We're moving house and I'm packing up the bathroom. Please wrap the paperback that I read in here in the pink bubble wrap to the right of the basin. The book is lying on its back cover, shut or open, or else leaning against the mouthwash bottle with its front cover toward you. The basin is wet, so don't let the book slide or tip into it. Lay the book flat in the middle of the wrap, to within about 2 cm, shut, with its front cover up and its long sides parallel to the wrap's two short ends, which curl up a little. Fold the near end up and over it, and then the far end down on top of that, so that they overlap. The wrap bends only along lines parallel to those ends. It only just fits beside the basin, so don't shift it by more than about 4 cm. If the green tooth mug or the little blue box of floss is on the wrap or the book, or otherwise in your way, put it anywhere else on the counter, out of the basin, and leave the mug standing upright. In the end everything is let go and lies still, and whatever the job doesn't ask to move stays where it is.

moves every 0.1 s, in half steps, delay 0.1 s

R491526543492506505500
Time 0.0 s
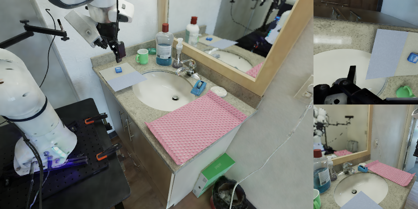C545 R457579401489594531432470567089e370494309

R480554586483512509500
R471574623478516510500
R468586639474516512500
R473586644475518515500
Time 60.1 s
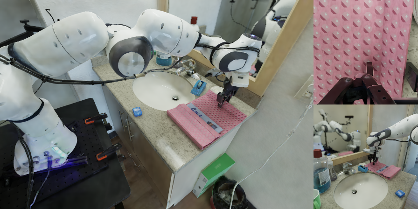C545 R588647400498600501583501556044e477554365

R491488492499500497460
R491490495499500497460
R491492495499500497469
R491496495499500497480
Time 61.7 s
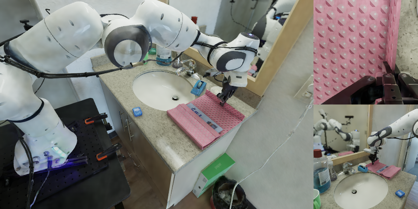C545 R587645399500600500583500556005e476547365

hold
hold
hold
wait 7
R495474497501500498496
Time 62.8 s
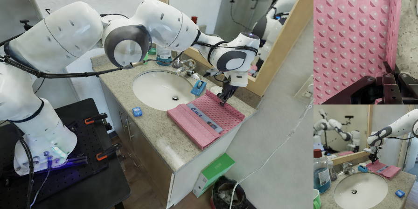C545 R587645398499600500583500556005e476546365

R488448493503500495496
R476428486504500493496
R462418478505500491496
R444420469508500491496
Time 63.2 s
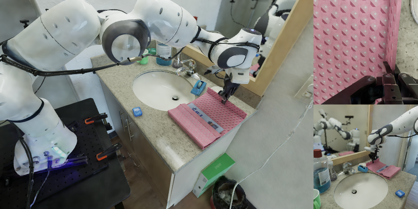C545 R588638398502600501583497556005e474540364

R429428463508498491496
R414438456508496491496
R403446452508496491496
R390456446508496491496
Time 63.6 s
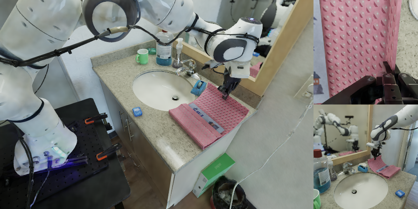C545 R583628393507600504584491554005e467524361

R383464442508494491496
R376476438509494489496
R373484436509494489496
R374496437509494489496
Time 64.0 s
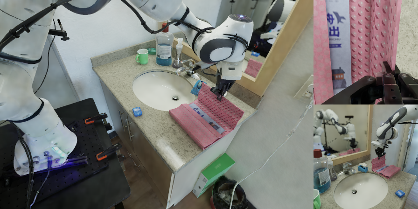C545 R571625385512599508583486553005e459510357

R377504441510494487496
R386514449510494487496
R395520457508494486496
R408528467508492486496
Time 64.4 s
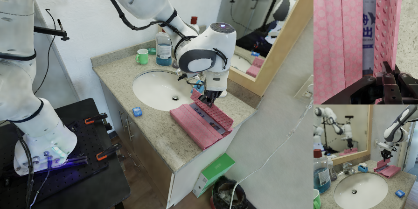C545 R558628376516598511583480552005e451501353

R420532474507492488496
R435534480506494490496
R447534487503494490496
R461520495502494492496
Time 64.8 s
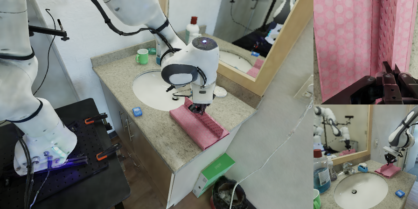C545 R551634371520597514582475552005e449499350

R470508503501494494496
R472508504500494496496
R475506506501494498496
R477506507501494498496
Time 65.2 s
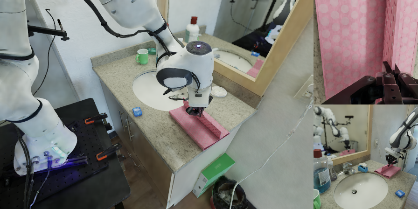C545 R550635371522597515581474552005e449498349

R479506508501494498496
R479506508501494498496
R485502510
R493496508
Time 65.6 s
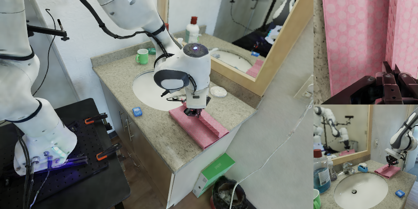C545 R547637371522596515580473554005e448498349

R501490503
R503490499
R504492498
R503494495
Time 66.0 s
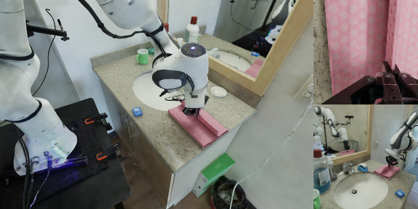C545 R547636372522596516580473554005e448498349

R503498495
R501500494
R501500494
R500500496
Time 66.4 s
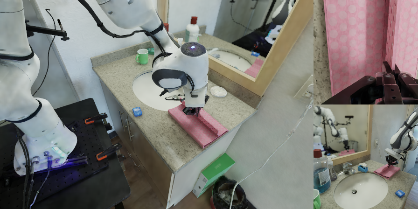C545 R547636372522596516580472554005e448498349

R500500496
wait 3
R500500500499500502514
R500500500499500502514
R500500500499500502513
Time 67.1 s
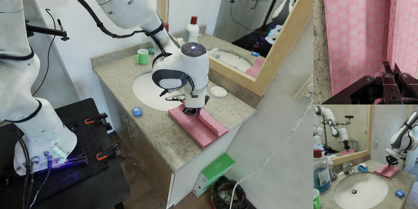C545 R547636371522596516580473554015e448498348

hold
R502500504
R502500504
R502500504
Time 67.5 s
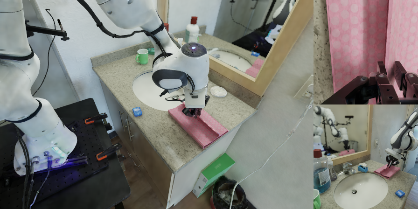C545 R547636371522596516580473554019e448498348

R502500504
R502500504
R502500504
hold
R498498499500500500518
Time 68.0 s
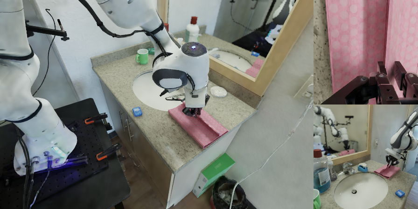C545 R547635372522596516580473554019e448498349

R494494494500500500518
R479482485500500500523
R466470475500500500513
R452454467497500501513
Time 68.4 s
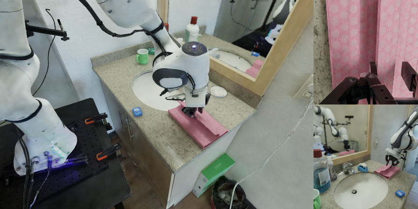C545 R546634371522596516580473554046e446496348

R444440462496500502507
R439422462494500506517
R439408466492502509511
R443402471493502512518
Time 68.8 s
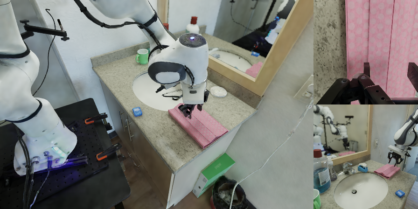C545 R541625366518597513580478555065e437491346

R447402476493502512509
R454414480492502509514
R460426481492502509506
R471454490495502504505
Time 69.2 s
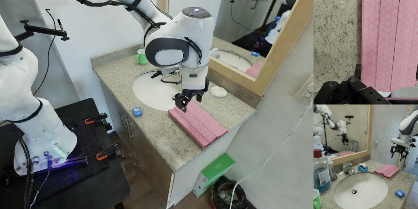C545 R535611362512599509581485556080e427486343

R481478496
R489496498
R493506500
R494508499
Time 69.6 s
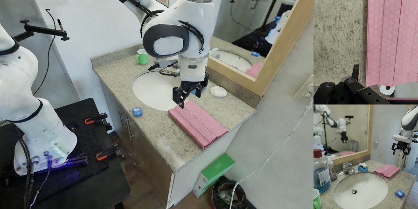C545 R533607362511599508582487556080e423485342

R496506500
R497504501
hold
hold
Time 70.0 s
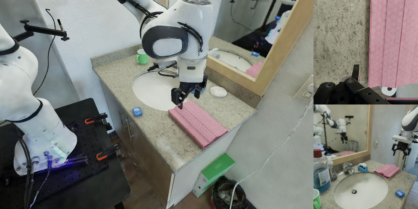C545 R532608362510599508582488556080e423485342

R504498500
R504498500
hold
hold
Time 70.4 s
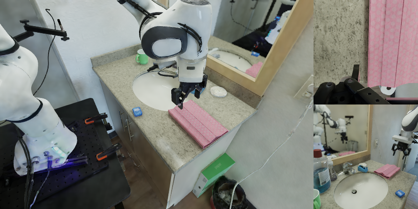C545 R532608362511599508582486556080e423485342

hold
hold
hold
hold
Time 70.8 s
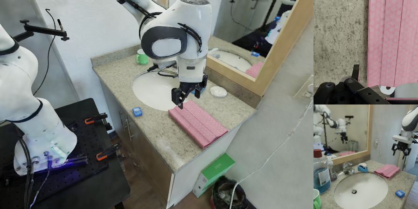C545 R532608362511599508582486556080e423485342

hold
hold
hold
hold
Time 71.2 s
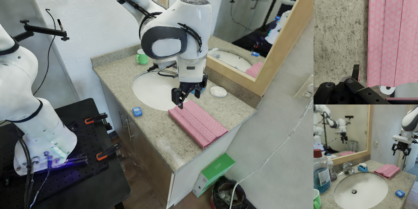C545 R532608362511599508582486556080e423485342

hold
hold
hold
hold
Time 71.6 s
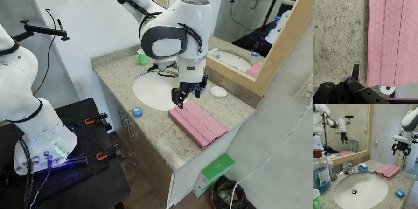C545 R532608362511599508582486556080e423485342

done
